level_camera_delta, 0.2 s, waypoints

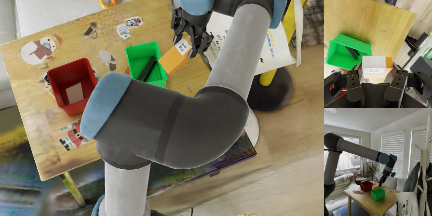R 62 1015 648, -22 93 -28, 64 -7 -76, 51. Camera 1744, 0 91 42, 100 0 0

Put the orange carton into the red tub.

R382511505504508497480
